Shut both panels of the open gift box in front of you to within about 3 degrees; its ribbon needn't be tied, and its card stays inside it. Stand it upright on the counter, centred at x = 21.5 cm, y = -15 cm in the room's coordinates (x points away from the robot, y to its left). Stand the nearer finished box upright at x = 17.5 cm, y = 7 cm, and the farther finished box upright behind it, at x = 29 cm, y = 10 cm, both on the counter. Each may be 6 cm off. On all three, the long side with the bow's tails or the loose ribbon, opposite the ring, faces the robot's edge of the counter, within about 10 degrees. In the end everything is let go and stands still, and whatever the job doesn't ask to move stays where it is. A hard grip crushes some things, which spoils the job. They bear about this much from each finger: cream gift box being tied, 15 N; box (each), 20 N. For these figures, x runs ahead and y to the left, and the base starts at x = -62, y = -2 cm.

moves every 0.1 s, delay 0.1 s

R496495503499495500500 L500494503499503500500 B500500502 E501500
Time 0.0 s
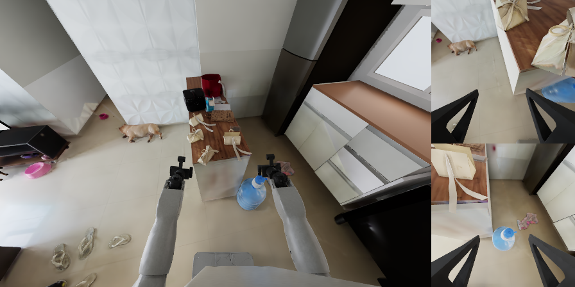C548 R582682363505560580599489503089e578652212 L446685362494562578599513497089e450652211 E500549

R492492505498491499500 L500488507499506500500
R490485509497486498500 L497482512498509501500
R488481512496483497500 L496477516498511501500
R488481513496481497500 L494475518499512501495
R491481514497482496500 L494477518499512501495
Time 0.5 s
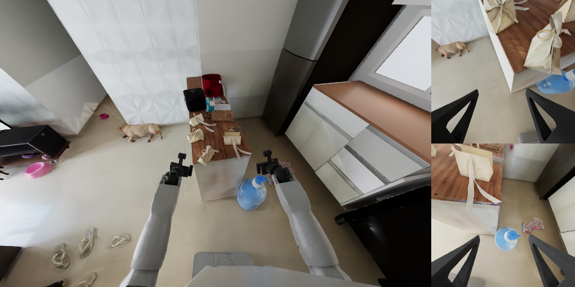C548 R575676367486564575595488528089e591649218 L448679365508566575597511480087e440650216 E500549

R491485513497482496500 L494481516498512502494
R490489512496482497500 L496484516497512502500
R491491513496482497500 L494486517497512501495
R492490514496482497500 L493486517498512501500
R492490514496482496495 L492487518498512501495
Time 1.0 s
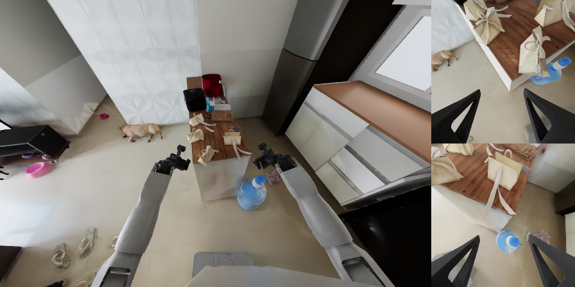C548 R567670372465570562580488559089e608642233 L449672371525570567590509458079e423644227 E500549

R492490515497483496495 L493489517498512501500
R491492515497483497500 L493490517498511501500
R491494515497483497500 L493490518499511501500
R491495515496482497500 L494491518499511501495
R491494516497482497500 L494492518498512501495
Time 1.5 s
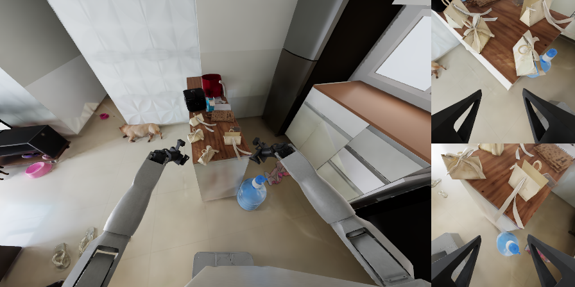C548 R560668377451574545559490580084e617632248 L449670377538572558580506440075e412637238 E500549

R491494517497483497500 L494493518498512501495
R490494516497483497500 L492492519498511501500
R489496515497482497495 L493493518498511501495
R489497515497483497495 L493494518499511502500
R491497512498490498500 L493494514500506501500
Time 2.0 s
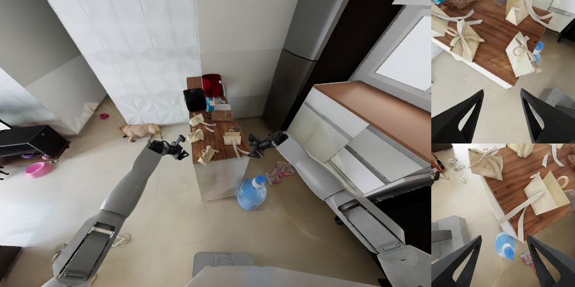C548 R555667382443579522529494595081e617623265 L450669383550575543564502423067e407629251 E500549

R490497510498492499500 L494495512500505501500
R491501506498490499500 L497497509499506500500
R492505505497491498500 L495501509499506501500
R490501505498492498500 L495497510500504501500
R491498506499493498500 L496496510500504501500
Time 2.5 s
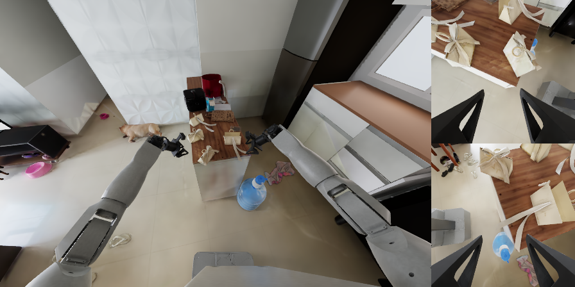C548 R550666386441580509512497599079e611617276 L449668386554576535554500416066e406624259 E500549

R492499505499493499500 L497496509500504501500
R493501504498493499500 L497498509500505501500
R494503503498494499500 L498498507500504500500
R495502502499497499500 L497497506
R497501500 L498498504
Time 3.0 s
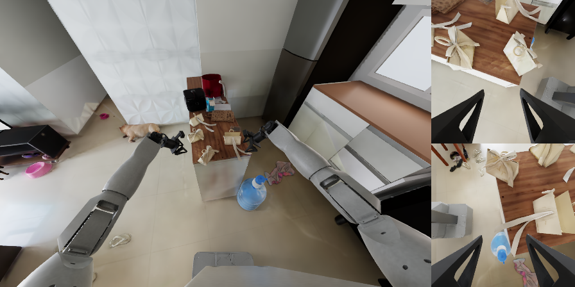C548 R548665388441581503502498600079e607614282 L448668389556577531549499413066e406621264 E500549

R499503498 L499499502
R500504498 L499499502
R499504498
R499503498
R498502499
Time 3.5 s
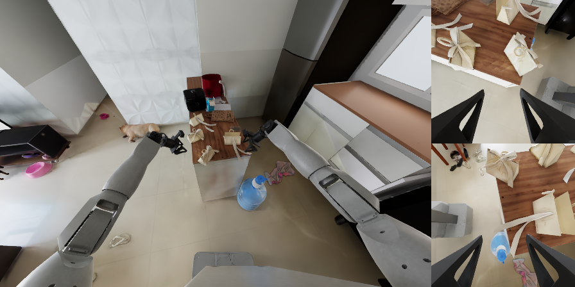C548 R548666388442581502502498600079e607614282 L447667389556576531549500413066e406621264 E500549

R499501499
B505500500
B510500500
B515500500
B518500500
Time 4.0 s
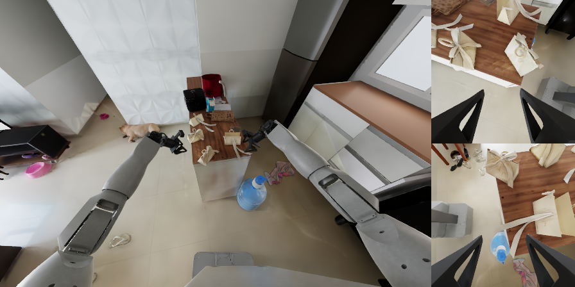C548 R548666389442581502501499600079e606614284 L447667390556576531549500413066e406621266 E500549

B519500500
B520500500
B520500500
B520500500
B520500500
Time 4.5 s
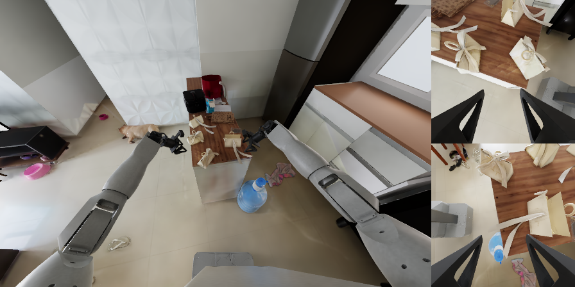C549 R547667388442581501501499600079e606616282 L446669388556576532550500413066e407622262 E500549

B519500500
B519500500
B519500500
B519500500
B520500500
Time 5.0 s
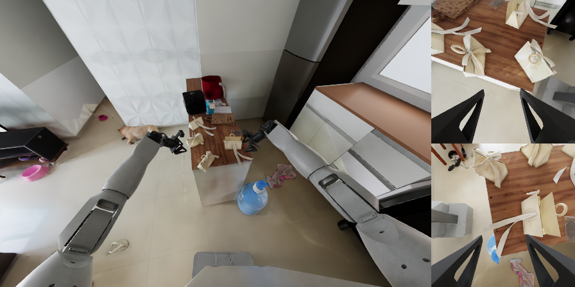C549 R547670388442581501500499600079e607618283 L446672388556576532550500413066e407625262 E500549

B520500500
B520500500
B520500500
B520500500
B519500500
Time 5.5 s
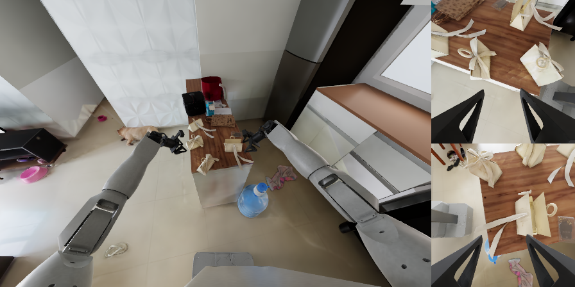C548 R547666391442581501501499600079e607614285 L447667391556576532550500413066e407621265 E500549

B519500500
B519500500
B519500500
B520500500
B520500500
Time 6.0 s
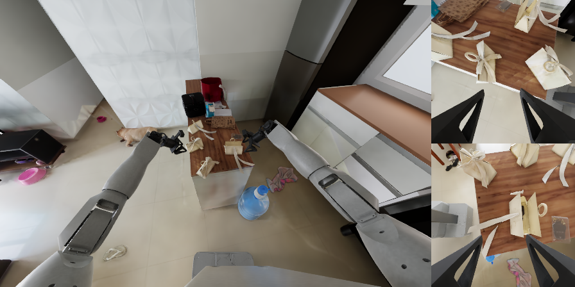C549 R547667390442581501501499600079e607616285 L447669390556576532550500413066e407622265 E500549

B520500500
B520500500
B520500500
B519500500
B519500500
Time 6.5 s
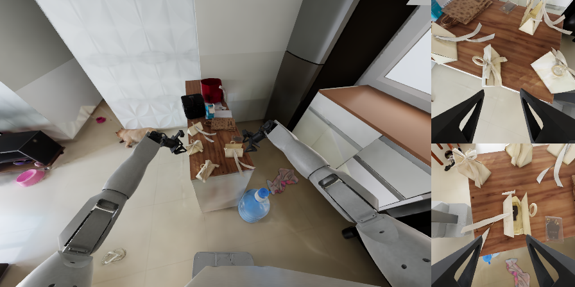C548 R549665392442581502501499600079e608614286 L448667393556576531549500413066e408620268 E500549

B519500500
B520500500
B520500500
B520500500
B520500500
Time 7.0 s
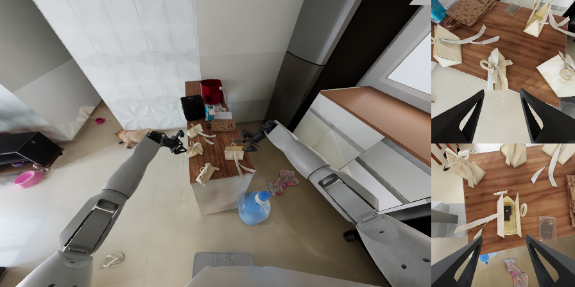C549 R547671389442581501500499600079e607619284 L447672389556576532550500413066e408626264 E500549

B519500500
B514500500
B509500500
B505500500
hold
